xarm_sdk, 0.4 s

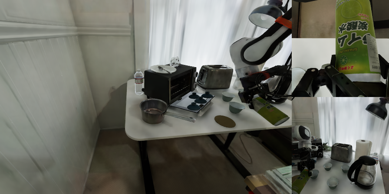R 333 26 104, -44 -31 -84, -3 94 -34, 64. Camera -75 690 433, 86 -16 -48, -17 -98 1
arm.set_servo_cartesian([333.4, 25.8, 104.3, -158.1, -24.9, 172.0])
arm.set_gripper_position(652)

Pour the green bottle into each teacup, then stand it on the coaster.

arm.set_servo_cartesian([338.7, 29.7, 113.8, -153.0, -40.3, 170.5])
arm.set_gripper_position(252)
